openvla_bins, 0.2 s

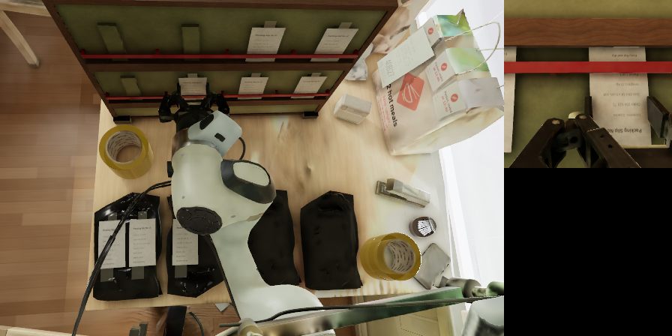R -126 -171 775, -14 -74 66, -99 5 -15, 56. Camera 899, 13 -26 -96

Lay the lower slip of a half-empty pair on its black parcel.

130 129 117 133 128 130 125
